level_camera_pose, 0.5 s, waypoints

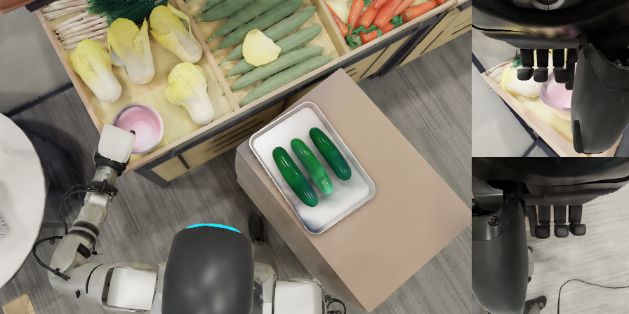R 151 1218 -167, -67 67 32, 73 67 12, 104, tips -60 46 186, -63 166 190, -53 90 120, -71 98 115, -89 105 108. L -311 1027 230, 0 95 31, -36 29 -89, 55, tips -28 -65 189, -30 -138 196, -30 -90 129, -51 -94 125, -70 -100 123. Camera 1346, 0 98 20, 100 0 0
R538805208433567532573567512104t500500500i500500500m500500500r500500500l500500500 L422757307500595531464529411055t500500500i500500500m500500500r500500500l500500500

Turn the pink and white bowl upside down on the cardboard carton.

L422757308500595531461528412052
